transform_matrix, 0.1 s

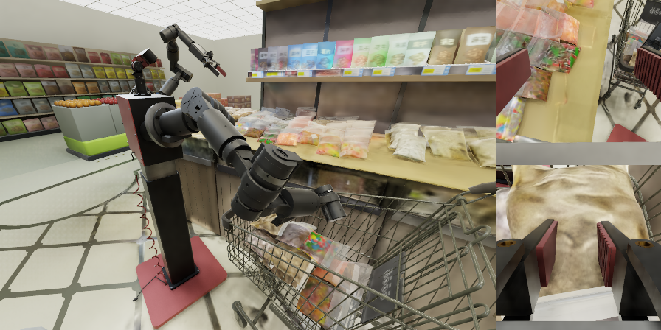R 275 -506 -242, 8 61 -79, 98 9 16, 28. L 375 45 394, 40 -64 -66, -85 -53 0, 84. Camera -266 -973 360, 58 71 -40, 78 -63 0
right matrix: -0.169 0.983 0.078 0.275 0.790 0.088 0.607 -0.506 0.590 0.164 -0.791 -0.242; gripper: 0.028
left matrix: 0.350 -0.846 0.402 0.375 -0.558 -0.533 -0.636 0.045 0.753 -0.001 -0.659 0.394; gripper: 0.084

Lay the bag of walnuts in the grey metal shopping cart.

right matrix: -0.169 0.982 0.079 0.275 0.790 0.087 0.606 -0.506 0.589 0.165 -0.791 -0.247; gripper: 0.000
left matrix: 0.356 -0.844 0.401 0.376 -0.560 -0.536 -0.631 0.044 0.748 0.000 -0.664 0.390; gripper: 0.086
